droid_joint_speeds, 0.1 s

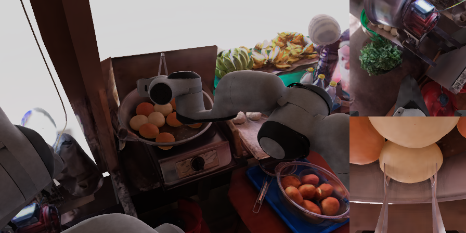R joints 43 51 -15 -68 -65 147 -39, 745 127 255, 86 -16 -49, 18 98 -1, 53. L joints 32 -59 15 -153 13 95 35, 154 512 408, 0 -1 -100, 75 -66 0, 78. Camera -242 279 983, 72 -15 -67, -20 -98 0

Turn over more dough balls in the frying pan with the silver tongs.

[0.01, -0.22, 0.03, -0.08, 0.03, -0.06, -0.12, 0.34, 0.00, 0.00, 0.00, 0.00, 0.00, 0.00, 0.00, 0.00]
